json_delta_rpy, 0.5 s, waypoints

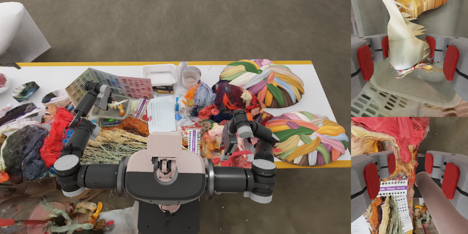R 232 -333 208, -15 0 -99, -99 0 15, 60. L 614 444 116, 26 -4 -96, -95 15 -27, 55. Camera -170 -33 1473, 46 0 -89, 2 -100 1

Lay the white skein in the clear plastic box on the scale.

{"right": {"position": {"x": 1.7, "y": 3.3, "z": 1.2}, "rotation": {"roll": 0.3, "pitch": -0.4, "yaw": 0.1}, "grip": 0.56}, "left": {"position": {"x": 3.0, "y": -0.8, "z": -12.7}, "rotation": {"roll": 0.0, "pitch": -0.2, "yaw": 0.0}, "grip": 0.77}}
